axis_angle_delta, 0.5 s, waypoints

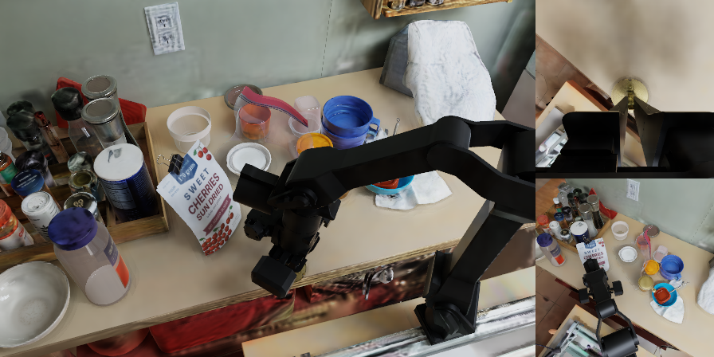R 158 211 25, 5 7 -100, 70 -71 -1, 5. Camera -194 347 712, 62 -16 -77, -25 -97 0

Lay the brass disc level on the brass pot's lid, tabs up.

position: 0.2 -0.1 3.0; rotation: 0.91 -0.40 -0.11 0.2; gripper: 0.0
